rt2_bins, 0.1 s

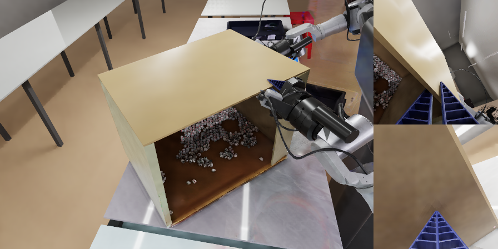R 435 -305 227, 81 54 -22, 34 -74 -58, 0. L 359 53 406, 57 -82 1, -41 -27 87, 15. Camera 425 753 848, 21 -72 -66, -97 -21 -8

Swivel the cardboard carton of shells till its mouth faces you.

0 131 126 129 130 130 127 255 128 123 128 128 128 128 255
